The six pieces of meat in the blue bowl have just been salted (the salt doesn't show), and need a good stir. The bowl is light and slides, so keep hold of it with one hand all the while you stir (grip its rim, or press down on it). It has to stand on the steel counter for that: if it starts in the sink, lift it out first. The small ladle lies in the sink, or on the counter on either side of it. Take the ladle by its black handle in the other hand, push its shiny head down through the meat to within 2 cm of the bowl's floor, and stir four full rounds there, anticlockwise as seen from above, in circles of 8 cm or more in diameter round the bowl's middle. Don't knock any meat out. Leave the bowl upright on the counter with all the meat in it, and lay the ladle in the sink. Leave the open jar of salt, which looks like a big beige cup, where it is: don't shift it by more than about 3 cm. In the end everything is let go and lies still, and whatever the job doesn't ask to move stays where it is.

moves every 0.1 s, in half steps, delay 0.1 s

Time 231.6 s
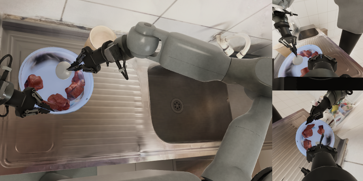C558 R537702328449585488435471571006e650597301 L530705289581558491479514403005e420613240

R484510517497498515496
R492510515498500510496
R494510510497502506496
R485506506493502508496
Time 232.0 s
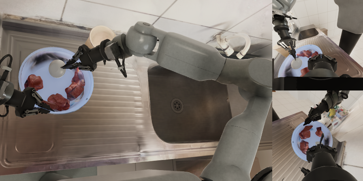C558 R533703329442580485437467570006e650601302 L530705289581558491479514403005e420613240

R480508504491500509496
R486510503496500505496
R489510497494500501496
R485506490491500500496
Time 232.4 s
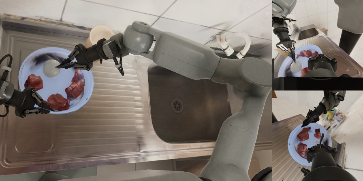C558 R528704328438576480438468572006e648604304 L530705289581558491479514403005e420613240

R483506489490500498496
R487506493493500499496
R491506491494500497496
R492504484492502493496
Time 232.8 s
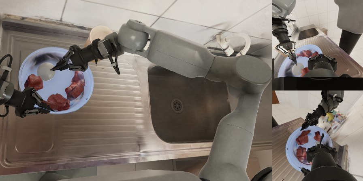C558 R525704325438574476438472573006e645606305 L530705289581558491479514403005e420613240

R487502480491502491496
R491502482492500493496
R492498481493498490496
R494496476491500487496
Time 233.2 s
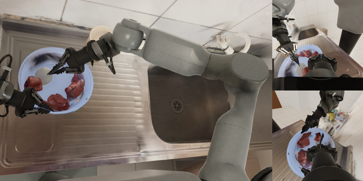C558 R523705320442576470437482576006e641605307 L530705289581558491479514403005e420613240

R493494474491500487496
R496496480494498489496
R500494478494498485496
R503494476492498480496
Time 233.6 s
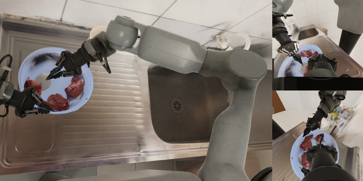C558 R522704316449579466436492577006e636603308 L530705289581558491479514403005e420613240

R505494475493498479496
R502496483495498487496
R509496484497496486496
R517498477495496478496
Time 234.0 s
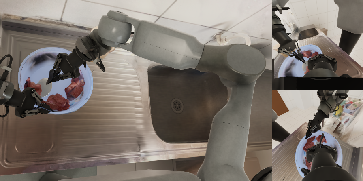C558 R523703311460583461435504576006e630599309 L530705289581557491479515403005e420613240

R518498479499496476496
R522498491501496477496e474486502
R530498493503496476496e480488501
R524496494503498480496
